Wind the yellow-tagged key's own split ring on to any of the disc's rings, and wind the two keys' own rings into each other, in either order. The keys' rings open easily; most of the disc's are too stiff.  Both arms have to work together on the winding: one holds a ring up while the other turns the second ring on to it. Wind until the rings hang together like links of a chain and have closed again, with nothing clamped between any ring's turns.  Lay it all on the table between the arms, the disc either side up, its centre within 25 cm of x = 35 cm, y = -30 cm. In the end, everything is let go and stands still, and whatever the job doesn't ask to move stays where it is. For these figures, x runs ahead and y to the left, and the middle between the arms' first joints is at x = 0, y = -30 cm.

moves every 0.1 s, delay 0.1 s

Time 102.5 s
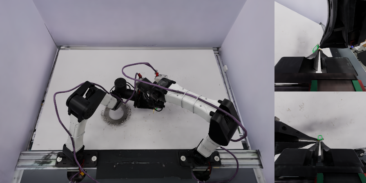C559 R522701356512590543598497479003 L519705354597502477482446418003

R502497497497499501500 L497501504501499501498
R502497497496499502500 L497501504503499501498
R502497497495499502500 L497501504506499500498
R503497497494499503500 L497500504508499500498
R503496497494499503500 L496500505509499500498
R503496496493499503500 L496499505510499500498
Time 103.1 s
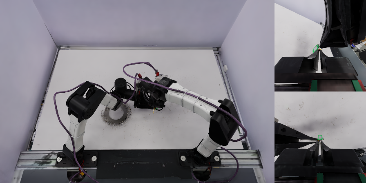C559 R523701356510591540598498479003 L520705354597502477481450415003

R503495496495499502500 L496499505508499501498
R503495496496499501500 L496499504505498501498
R503495495496499500500 L496499504503498501498
R503495495497499500500 L496499504
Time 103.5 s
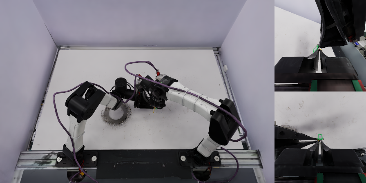C559 R523701356508592538598500479003 L520706355597503477480456412003

R503495495497499500500 L496499504
R503495495497499500500 L495499504
R503495495497499500500 L495499504
R503495495497499500500 L496499504
